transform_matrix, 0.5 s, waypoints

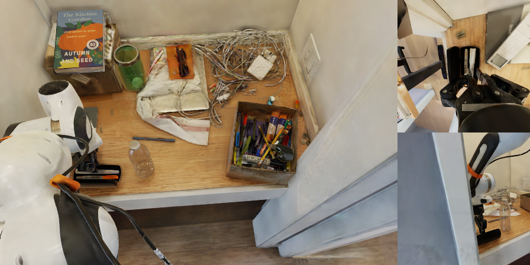R 574 233 36, -21 -1 -98, 98 1 -21, 23. Camera 235 -110 943, 46 1 -89, 1 -100 0
matrix: -0.013 0.977 -0.211 0.574 1.000 0.011 -0.009 0.233 -0.006 -0.211 -0.978 0.036; gripper: 0.023

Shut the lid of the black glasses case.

matrix: -0.012 0.984 -0.177 0.561 1.000 0.011 -0.006 0.213 -0.004 -0.177 -0.984 0.100; gripper: 0.062
